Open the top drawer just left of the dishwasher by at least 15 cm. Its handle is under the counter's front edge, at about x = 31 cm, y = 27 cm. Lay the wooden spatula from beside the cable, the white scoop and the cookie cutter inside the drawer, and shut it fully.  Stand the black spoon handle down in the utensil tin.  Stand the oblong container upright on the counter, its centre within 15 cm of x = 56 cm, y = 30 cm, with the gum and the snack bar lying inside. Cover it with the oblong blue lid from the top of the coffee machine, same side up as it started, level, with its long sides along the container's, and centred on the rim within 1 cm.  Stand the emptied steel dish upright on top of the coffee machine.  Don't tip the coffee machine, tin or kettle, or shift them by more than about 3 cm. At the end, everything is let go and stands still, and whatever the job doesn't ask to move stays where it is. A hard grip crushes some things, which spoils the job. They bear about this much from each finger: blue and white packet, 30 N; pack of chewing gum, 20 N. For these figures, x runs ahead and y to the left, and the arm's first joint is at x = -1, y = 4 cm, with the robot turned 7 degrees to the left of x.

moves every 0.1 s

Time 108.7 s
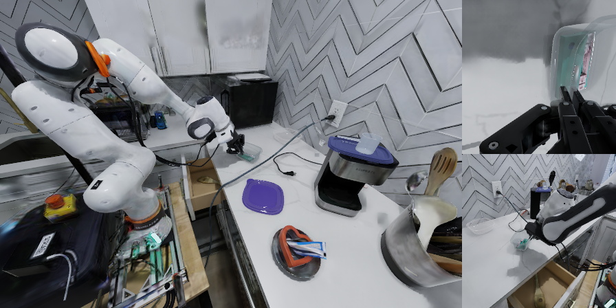C535 R512617410544587520561454565007e394506353

R503503507
R502502505
R501501503
hold
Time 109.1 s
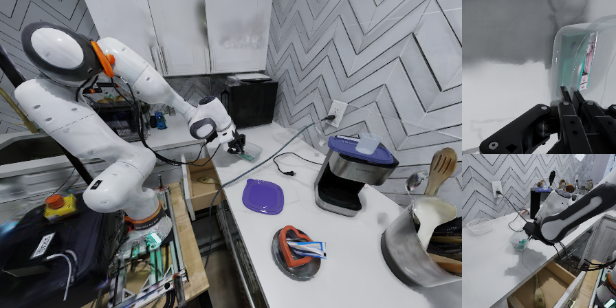C535 R513617411543588521562455564007e397505353

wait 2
R499499499
R499499499
R499499499
R499499499
R499499499
R499499499
R499499499
R499499499
R499499499
R499499499
R499499499
R499499499
R499499499499500500521
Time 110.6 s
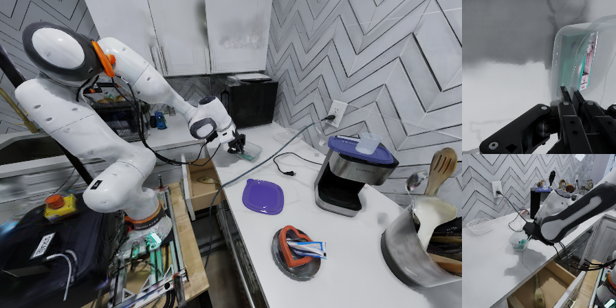C535 R513617411543588521562455564007e397505353

R499499498499500500521
R499499498499500500520
R500499498500501500511
hold
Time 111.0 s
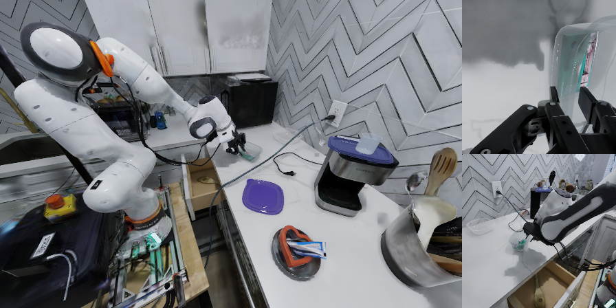C535 R513617411543588520561455565028e396505353

hold
hold
hold
hold
hold
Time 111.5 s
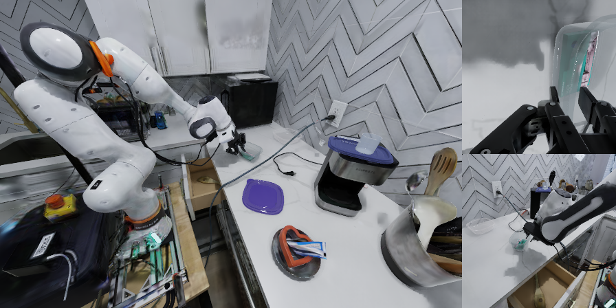C535 R513617411543588520562455565028e396505353

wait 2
R499497500
R497494499
R494486497
R490478496
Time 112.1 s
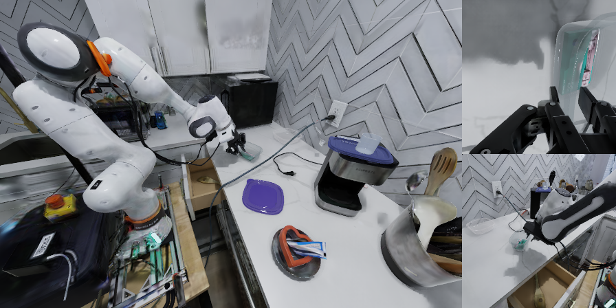C535 R512616410543588519562456564028e394506353

R489466492502499500500
R488458488504499500500
R494451480508499501500
R500447473510498502500
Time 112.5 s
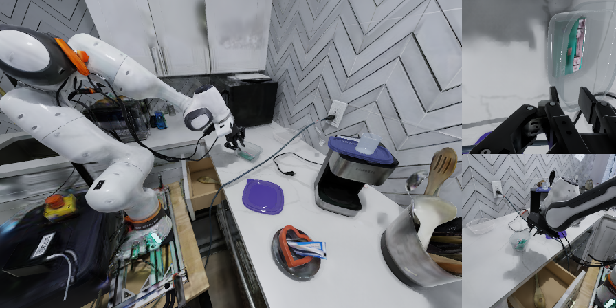C535 R511604405542588522564454562028e384508348

R509450465511497503500
R515454460512496504500
R519465462509494505500
R521476465506493505500
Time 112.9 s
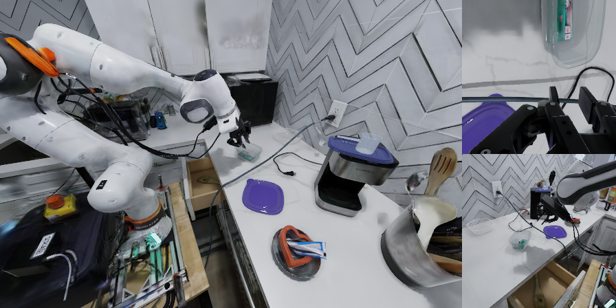C535 R515592392540587528565452558028e379509342

R521484470504493504500
R523491469501492504500
R526495466499492504500
R529498462497492504500
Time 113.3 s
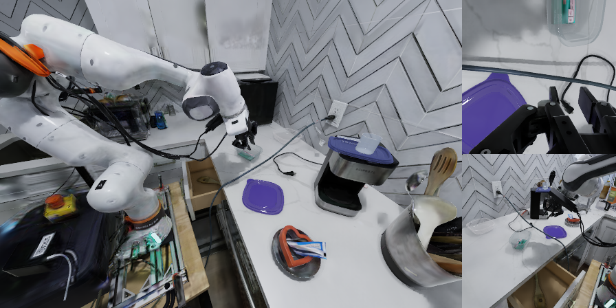C535 R520587380534588532564453561028e381508340

R525500474498493503500
R525500473498493503500
R526500471497492504500
R529499464496492504500
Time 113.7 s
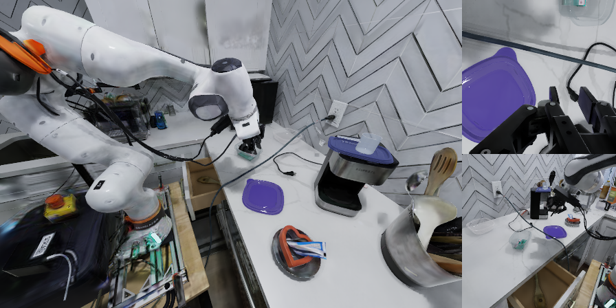C535 R525587370531590531562456565028e387506340

R525500472497493503500
R526501471498493503500
R527501469497493504500
R529500462496492504500
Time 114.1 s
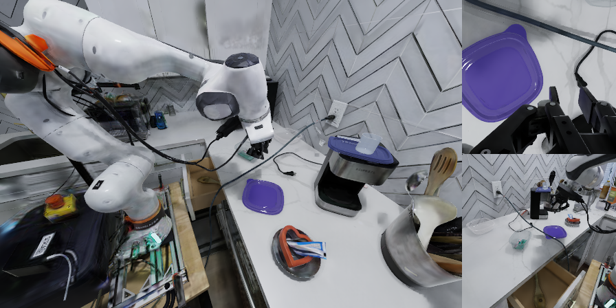C535 R529586360527592530561460569028e393504339

R526500471497493503500
R527501470498493503500
R528502468497493503500
R530501462496492504500
